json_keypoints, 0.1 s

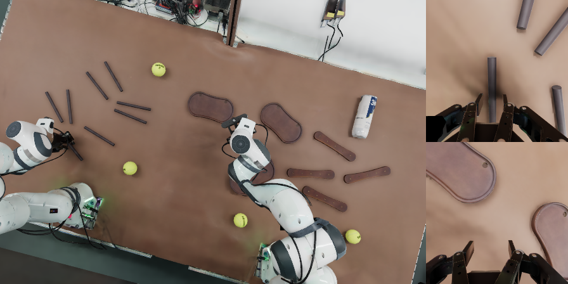R 523 -175 78, 22 -6 -97, 62 -76 19, 62. L 229 652 18, -9 -15 -98, 83 -56 0, 36. Camera 367 -64 1436, 6 1 -100, 28 -96 1
{"right": {"points": [496.2, -168.4, 195.0, 497.7, -144.1, 70.6, 548.5, -206.7, 86.0]}, "left": {"points": [240.1, 670.4, 136.5, 252.0, 636.8, 18.6, 205.3, 668.1, 18.3]}}

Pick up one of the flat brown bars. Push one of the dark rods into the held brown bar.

{"right": {"points": [479.6, -249.4, 205.2, 493.2, -221.3, 82.4, 514.0, -299.7, 94.0]}, "left": {"points": [239.7, 670.8, 136.5, 251.6, 637.3, 18.6, 205.2, 668.3, 18.3]}}
